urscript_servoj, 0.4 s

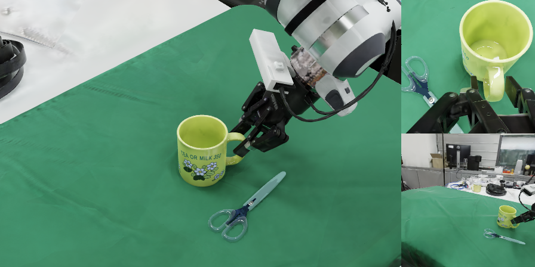R joints -47 33 9 -116 50 132 46, 517 -255 68, 36 53 -77, 82 -58 -1, 40. Camera 1 319 813, 53 -50 -69, -68 -73 0
servoj([-0.8193, 0.5742, 0.1529, -2.0309, 0.8738, 2.3098, 0.8022])
rq_move(139)

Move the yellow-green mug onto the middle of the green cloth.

servoj([-0.8314, 0.5948, 0.1694, -2.0185, 0.8757, 2.3271, 0.7990])
rq_move(138)
